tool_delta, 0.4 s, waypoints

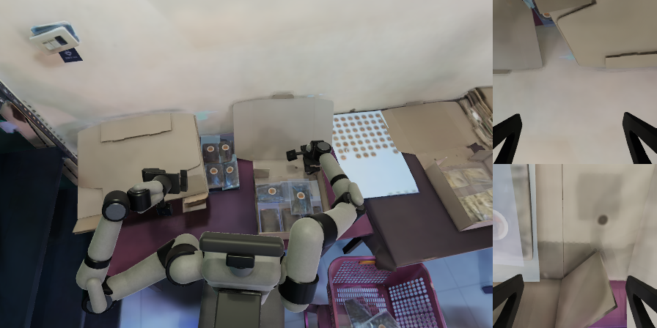R 292 1185 709, -1 100 0, -7 0 100, 89. L -237 848 479, 8 61 79, -100 4 7, 89. Camera 1263, 1 86 52, 100 -1 0

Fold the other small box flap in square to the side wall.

R491497500500499501501 L500500500500500500501
